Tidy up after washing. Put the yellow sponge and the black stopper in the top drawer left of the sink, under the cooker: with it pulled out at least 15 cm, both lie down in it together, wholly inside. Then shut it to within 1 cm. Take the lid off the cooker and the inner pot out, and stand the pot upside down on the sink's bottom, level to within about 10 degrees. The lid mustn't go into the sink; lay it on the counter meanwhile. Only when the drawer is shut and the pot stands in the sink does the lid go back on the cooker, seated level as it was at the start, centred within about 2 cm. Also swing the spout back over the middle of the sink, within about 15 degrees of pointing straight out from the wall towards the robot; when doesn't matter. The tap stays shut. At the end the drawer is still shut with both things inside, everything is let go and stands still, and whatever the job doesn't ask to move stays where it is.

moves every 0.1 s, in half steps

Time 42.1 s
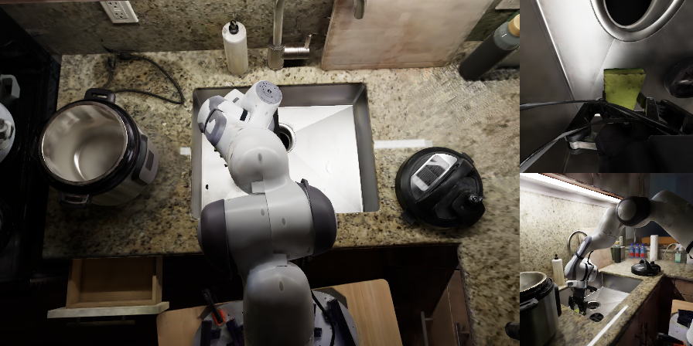C577 R478786343467594497508500400063e505645259

R499498506500500500460
R499500503498500501460
R499500503498500501460
R498500501498500501460
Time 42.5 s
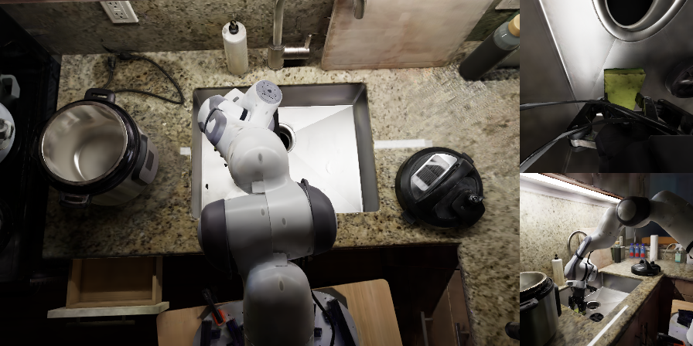C577 R478786343467594498508500400060e505645259

hold
hold
hold
hold
R501474497
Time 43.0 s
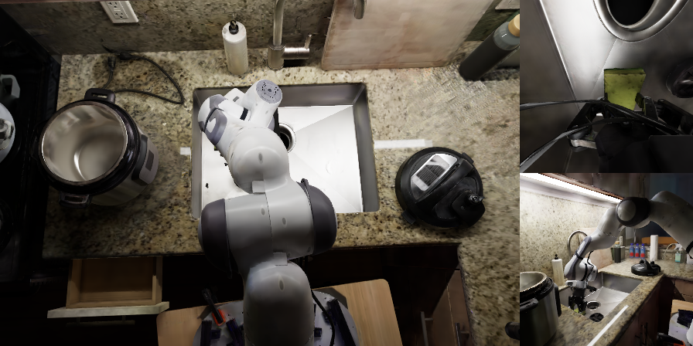C577 R478786344466594497508500400060e505645259

R501450497
R504412476499512498490
R508380455498522497490
R515362421495538496490
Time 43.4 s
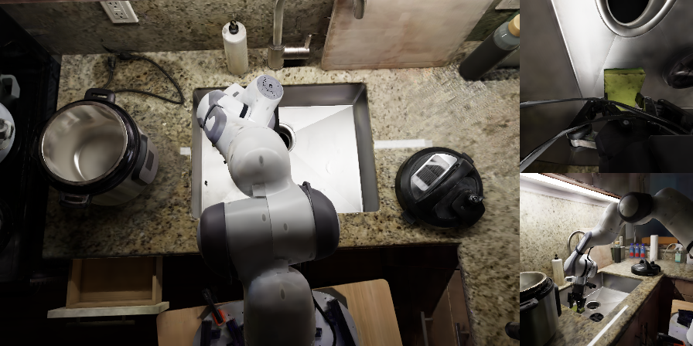C577 R477778344465594499503500400060e505640256

R518358392493548493490
R519394401495538491490
R524400394495542489490
R524400389497548488490
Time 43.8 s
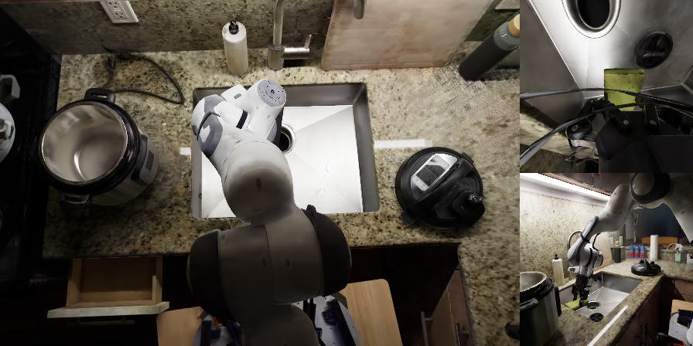C577 R478762334466594502485497401060e505625243

R527392383497556488490
R527380376498558489490
R523404399499544491490
R523402397499544491490
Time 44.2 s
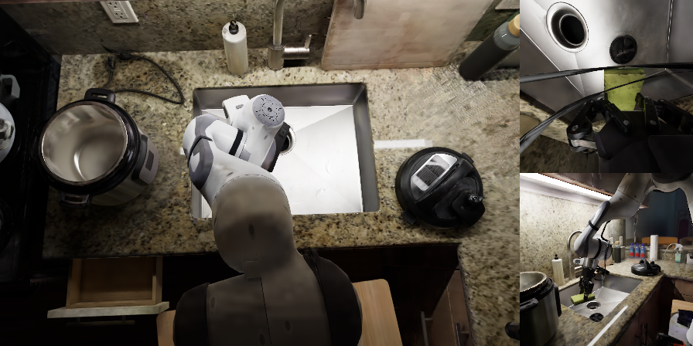C577 R479751323469595507464495407060e504614229

R528402396499548491490
R528410401498546489490
R524414405501542490490
R520438426502528492490
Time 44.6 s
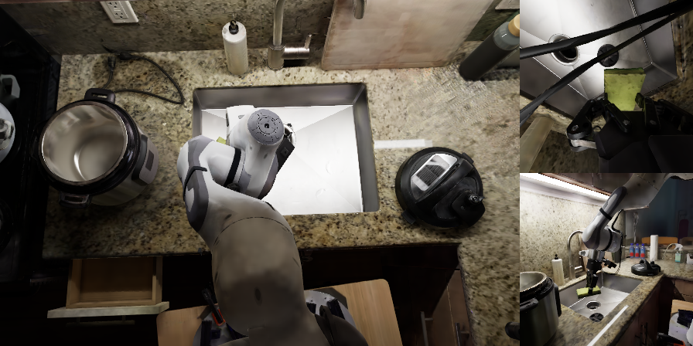C577 R481739313473596510446494416060e506607213

R517462447503518493490
R516482465504510495490
R513494476502508496490
R513498483501506494490
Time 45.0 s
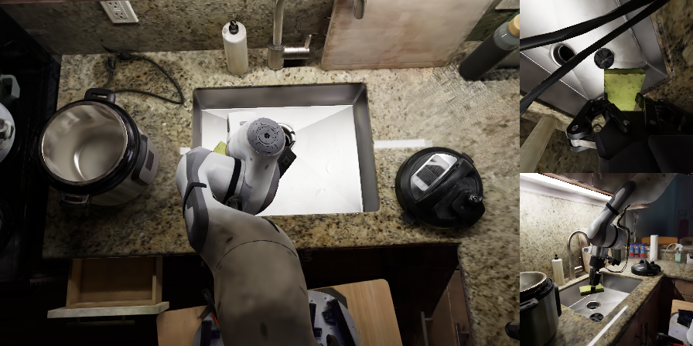C577 R482735308475596511442494419060e508604206

R510496487502506496490
R507494489502504496490
R503492489
R502492492
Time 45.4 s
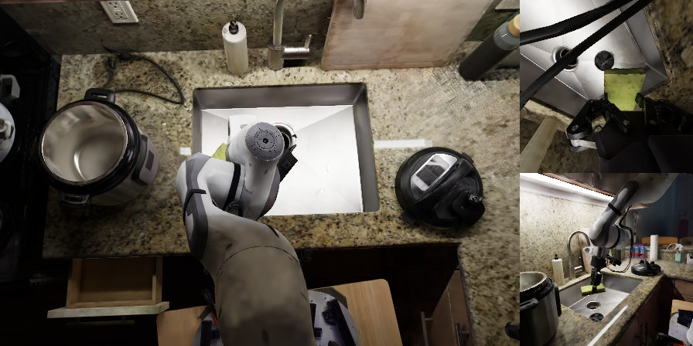C577 R483734307476596513440496420060e508604204

R501496497
hold
hold
R500504504
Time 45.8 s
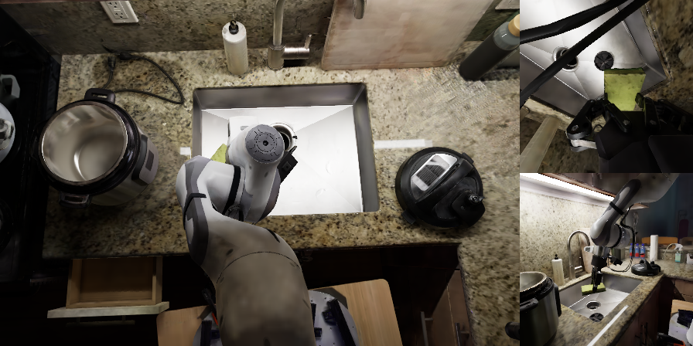C577 R483734306476596513440496420060e508604203

R499504503
R499504503
R499504503
R499504503
R499504503
R499504503
R486502481499504498490
R470502459496510498490
R454500437495516496490
R444494420495518496490
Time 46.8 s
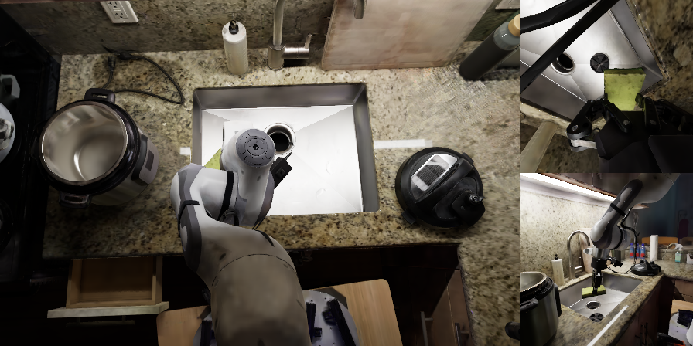C577 R481735303478597511437495422060e508604202

R442488409497520495490
R459482426499516498490
R463482424499516498490
R464484421498518497490
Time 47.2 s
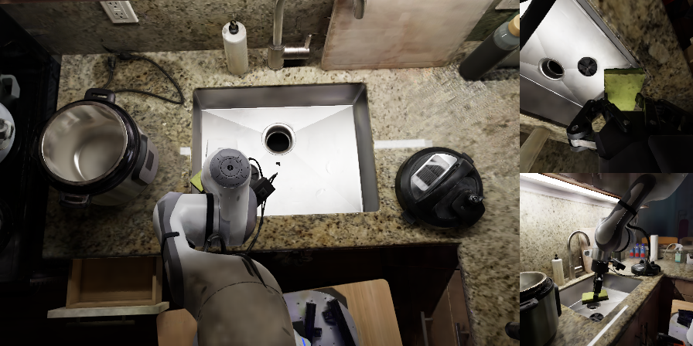C577 R471735292481598510430494428060e508603195

R458486413498520497490
R464486426498516497490
R463486424498516497490
R464486421498518497490
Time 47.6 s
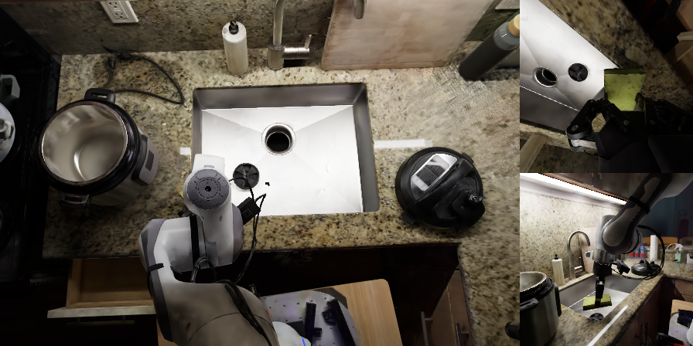C577 R464735282483598510425494434060e508602187

R458488413497520495490
R468488426497516495490
R466488422495516496490
R467488419494518494490
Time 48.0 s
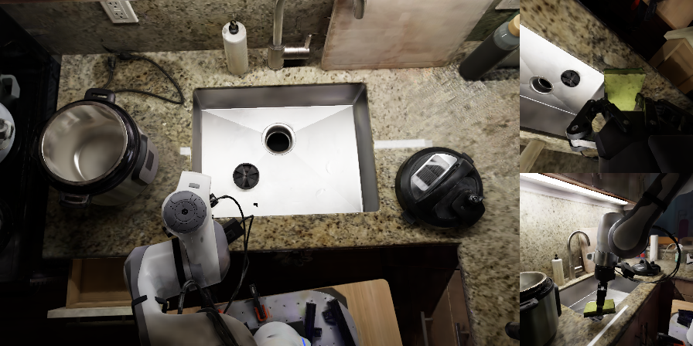C577 R458734272486599509420494441060e508603181

R462488411492520495490
R469488423495516496490
R466488422495516496490
R464490419493520497490
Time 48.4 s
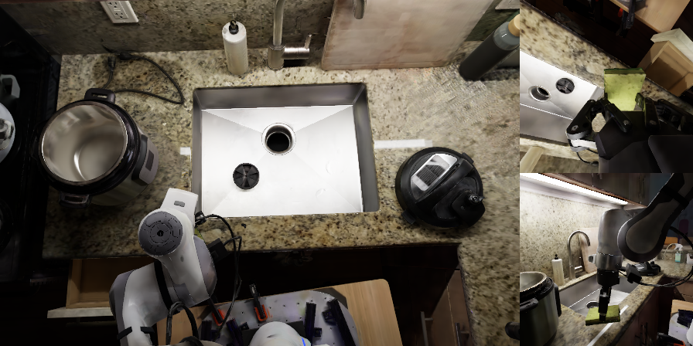C577 R452734263489599508416495446060e508603175

R454492411491522496490
R464492426493518497490
R458494427493520497490
R453496428492522498490
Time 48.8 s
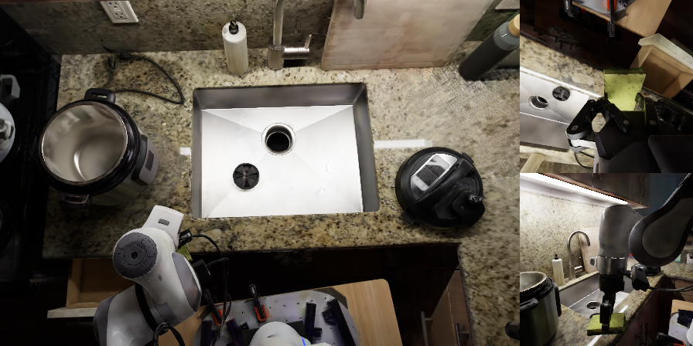C577 R444734253492599507411496454060e508604170

R442498421489526497490
R450496434491520496490
R442496440489522497490
R434500442489524497490
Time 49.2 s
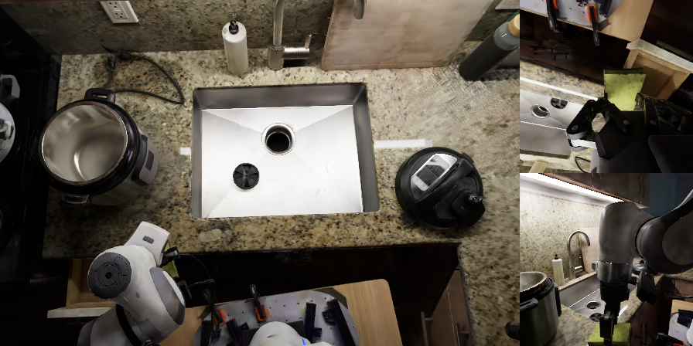C577 R437734244494600506407497463060e507605168

R420504439486528497490
R433506448486524497490
R427512453483524496490
R423514458482526494490
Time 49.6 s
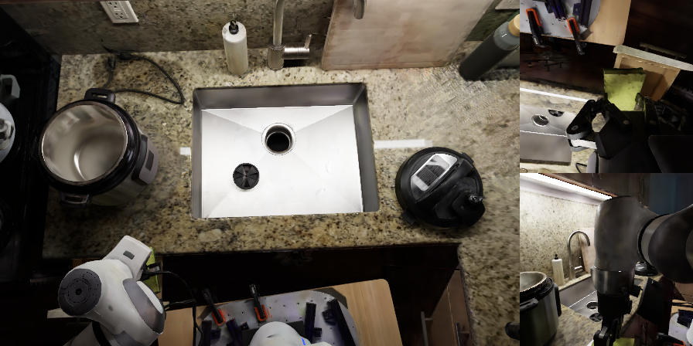C577 R427735237496600504404497473060e504604170

R412518460482530494490
R427516470484524493490
R427524470484522493490
R426532471483524492490
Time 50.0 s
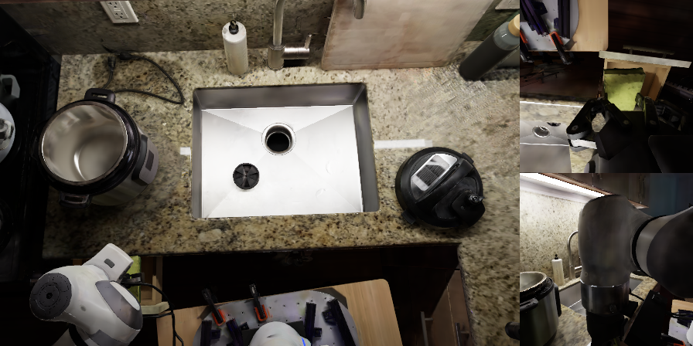C577 R416737232498600500401498485060e498604179

R425536469483524492490
R431554472480520494490
R440572478479516496490
R457584487481512500490
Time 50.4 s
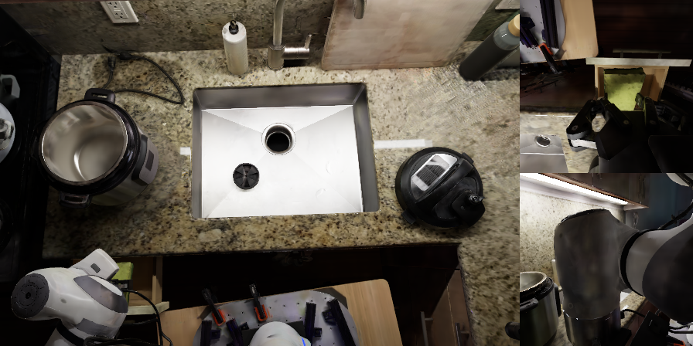C577 R409744229501600496400501493060e492605195

R468590489481510500490
R476584507489506502490
R482574525501506502490
R485564540515504502490
